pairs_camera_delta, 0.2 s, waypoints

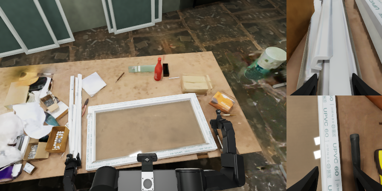R 552 211 1276, -4 5 100, 100 -8 4, 49. L -538 469 1291, -16 -48 86, 98 -16 10, 49. Camera 1361, 0 -57 -82

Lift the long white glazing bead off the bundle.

R: position x=-1 y=+3 z=+1 rotation rx=-0.3 ry=-0.1 rz=+0.0 grip=+1 | L: grip=-40
